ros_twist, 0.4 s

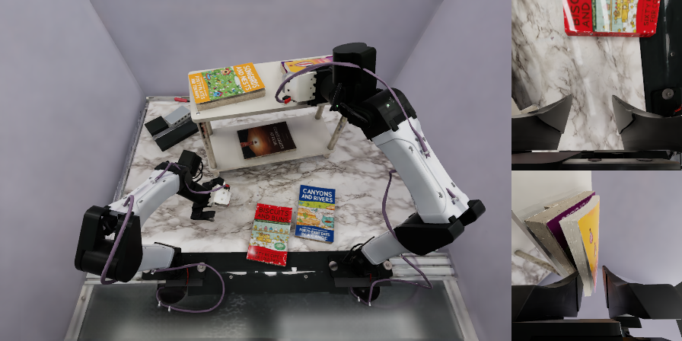R 406 -156 435, 90 17 -39, 38 9 92, 38. L 186 173 64, -13 -65 -75, -98 18 1, 80. Camera -110 43 851, 49 -1 -87, -1 -100 0

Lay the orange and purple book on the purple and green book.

right_twist: {linear: {x: -0.063, y: -0.016, z: -0.012}, angular: {x: -0.01, y: 0.04, z: 0.00}}
right_gripper: {position: 0.039}
left_twist: {linear: {x: 0.000, y: 0.000, z: 0.000}, angular: {x: 0.00, y: 0.00, z: 0.00}}
left_gripper: {position: 0.080}
